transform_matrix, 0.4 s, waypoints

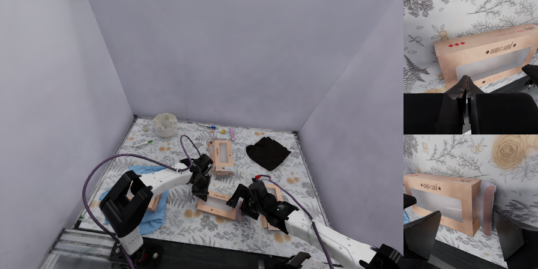R 215 -93 46, 45 39 -81, -15 -85 -50, 84. L 234 50 48, 5 -37 -93, -15 -92 36, 0. Camera -42 64 805, 66 4 -75, 10 -99 3
right matrix: 0.880 -0.154 0.449 0.215 -0.346 -0.854 0.387 -0.093 0.324 -0.496 -0.806 0.046; gripper: 0.084
left matrix: 0.988 -0.148 0.049 0.234 -0.119 -0.920 -0.374 0.050 0.100 0.363 -0.926 0.048; gripper: 0.000

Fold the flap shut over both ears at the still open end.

right matrix: 0.873 -0.143 0.466 0.223 -0.355 -0.842 0.407 -0.068 0.334 -0.520 -0.786 0.065
left matrix: 0.990 -0.140 0.037 0.231 -0.120 -0.939 -0.323 0.059 0.080 0.315 -0.946 0.037
